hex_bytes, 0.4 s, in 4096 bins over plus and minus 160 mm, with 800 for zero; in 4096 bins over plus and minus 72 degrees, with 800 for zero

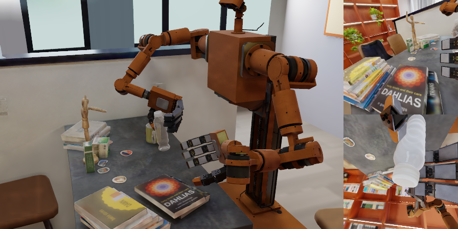R -60 613 1502, -42 50 -75, -66 40 64, 38, tips -130 -50 135, -157 -112 124, -116 -126 125, -89 -148 113. L 77 612 1078, -87 37 -33, -44 -29 85, 121, tips -132 38 143, -217 178 106, -191 208 105, -161 232 94. Camera 761, 0 34 94, 100 0 0

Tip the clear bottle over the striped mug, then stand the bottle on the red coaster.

7377612BC87163CCCAAD4800800800800800800800800800800800800800800800800800800000800800800800800800800800800800800800
